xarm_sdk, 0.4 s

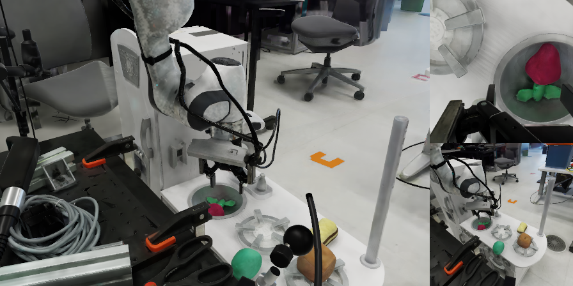R 602 161 70, 4 2 -100, -58 81 -1, 75. Camera 125 -512 663, 48 73 -49, 84 -54 0
arm.set_servo_cartesian([601.6, 161.2, 70.2, -179.6, 2.7, -144.3])
arm.set_gripper_position(729)

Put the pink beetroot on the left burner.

arm.set_servo_cartesian([588.9, 187.8, 66.0, -179.8, 0.6, -140.5])
arm.set_gripper_position(734)
